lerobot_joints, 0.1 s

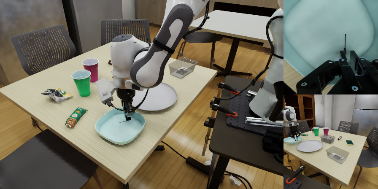R joints 37 37 -11 -116 10 152 152, 534 250 31, 0 -2 -100, 71 -70 1, 16. Camera 215 790 583, 35 -74 -58, -91 -42 -1
{"j1.pos": 36.6, "j2.pos": 37.3, "j3.pos": -10.7, "j4.pos": -116.4, "j5.pos": 10.2, "j6.pos": 152.3, "j7.pos": 151.7, "grip.pos": 18}

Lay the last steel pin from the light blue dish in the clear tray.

{"j1.pos": 36.4, "j2.pos": 39.5, "j3.pos": -10.4, "j4.pos": -114.8, "j5.pos": 13.0, "j6.pos": 152.8, "j7.pos": 149.0, "grip.pos": 17}
